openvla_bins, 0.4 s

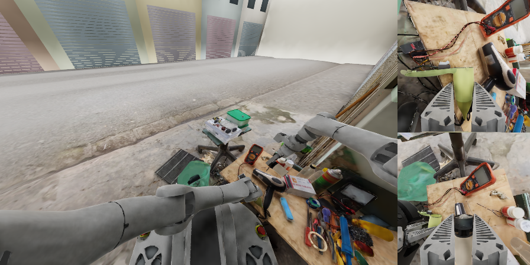R 495 200 765, -19 68 71, 88 -19 43, 55. L 360 405 732, 45 49 75, 84 -52 -16, 60. Base. Camera 808, 1 -78 -62

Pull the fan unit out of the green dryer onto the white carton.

206 149 110 145 121 94 104 128 128 128 128 128 128 115 128 128 128
